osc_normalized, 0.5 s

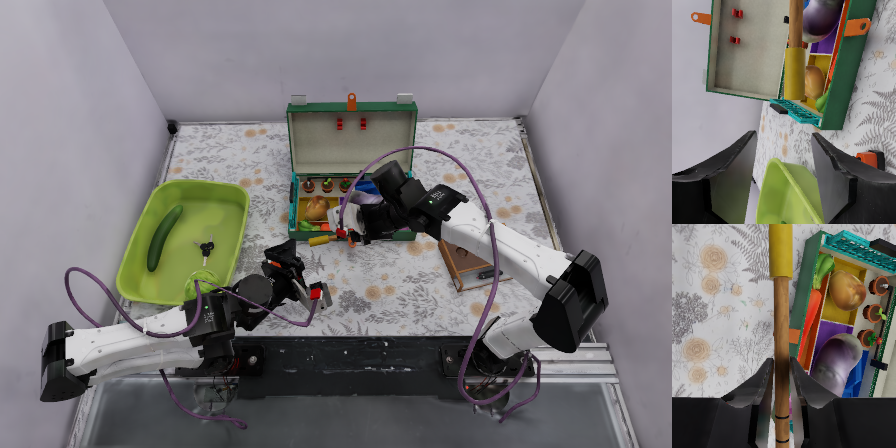R 234 -15 198, 14 68 -72, 91 19 36, 11. L 186 120 198, 78 -58 -25, -42 -18 -89, 45. Camera -209 11 972, 51 3 -86, 1 -100 -3

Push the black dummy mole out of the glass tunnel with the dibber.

[0.005, 0.005, 0.003, 0.005, -0.005, 0.000, 1.00, 0.017, -0.028, -0.029, 0.014, -0.032, -0.037, 0.03]
